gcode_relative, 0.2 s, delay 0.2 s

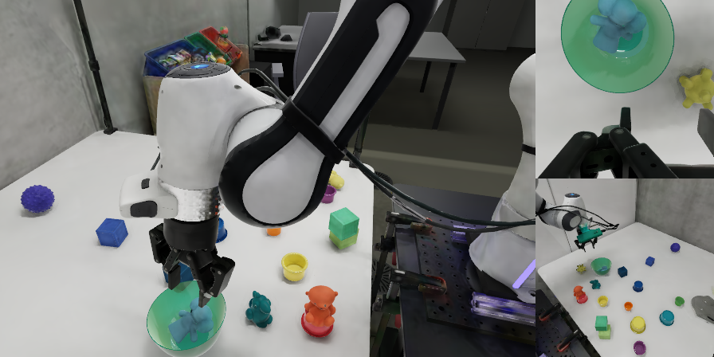R 554 261 220, 12 10 -99, -96 27 -9, 58. Camera 349 561 659, 21 -81 -55, -97 -25 0

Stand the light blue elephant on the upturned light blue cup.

G91 G1 X9.9 Y-6.5 Z-42.8 A-1.2 B-1.1 C-4.6 S57.8
